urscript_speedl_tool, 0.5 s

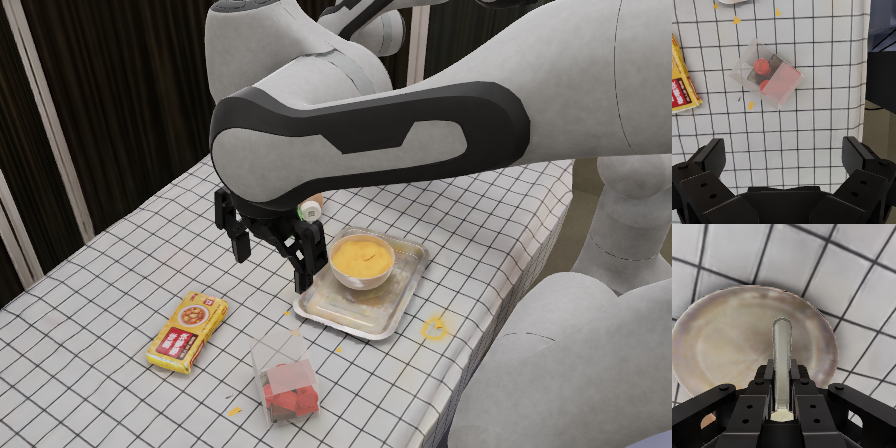R 35 815 1230, -2 96 -29, 98 -4 -20, 8. L -76 549 557, 0 100 -1, 82 -1 -57, 85. Camera 859, 0 65 76, 100 0 0

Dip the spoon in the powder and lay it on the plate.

speedl(in_tool([0.005, 0.000, 0.015, -0.01, 0.01, 0.00]), a=5) # right
rq_move(247) # right
speedl(in_tool([0.000, 0.000, 0.000, 0.00, 0.00, 0.00]), a=5) # left
rq_move(0) # left
